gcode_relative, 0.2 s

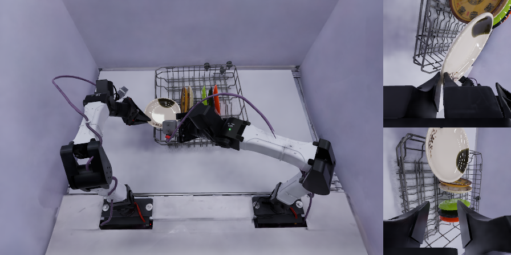R 265 60 240, 53 61 -58, 72 3 69, 50. L 320 226 174, 35 -61 -71, 35 -62 70, 6. Camera -174 53 953, 50 -1 -87, -2 -100 0

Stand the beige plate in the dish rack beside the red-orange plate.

T1 G91 G1 X-10.9 Y23.7 Z-4.6 A-4.4 B-3.2 C4.1 S50.5
T2 G91 G1 X0.2 Y0.9 Z-0.1 A0.0 B0.0 C0.0 S0.0
